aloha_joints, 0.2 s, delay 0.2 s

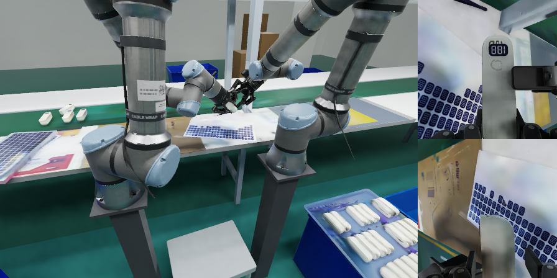R joints -83 -83 -142 -38 135 10, 341 -205 147, 0 71 -70, -1 -70 -71, 58. L joints -125 -102 -139 13 68 -52, 298 -185 138, 31 -67 -68, 1 -71 70, 34. Camera -525 142 511, 82 -21 -53, -25 -97 0
[-2.180, -1.774, -2.420, 0.235, 1.190, -0.900, 0.39, -1.440, -1.452, -2.471, -0.664, 2.350, 0.180, 0.67]

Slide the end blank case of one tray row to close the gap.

[-2.137, -1.736, -2.442, 0.199, 1.170, -0.859, 0.00, -1.758, -1.349, -2.361, -1.117, 2.303, -0.116, 0.66]
